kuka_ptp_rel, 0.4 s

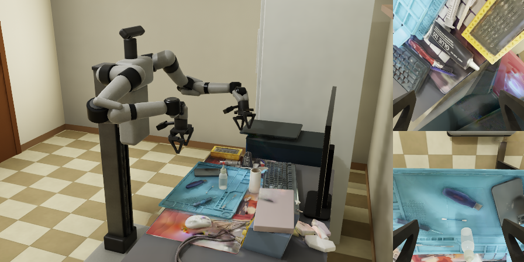R joints -5 73 -7 -142 -24 -51 -91, 305 -175 184, 1 2 -100, 0 100 2, 89. L joints -12 46 0 -100 -28 -45 -80, 492 230 161, 19 -39 -90, -61 67 -42, 89. Camera 900 -1663 843, -31 89 -34, 94 33 0

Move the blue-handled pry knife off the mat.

L: PTP_REL {A1 -10.13, A2 -5.65, A3 -19.29, A4 6.89, A5 -8.80, A6 4.15, A7 2.21}
L: GRIP(89.1)
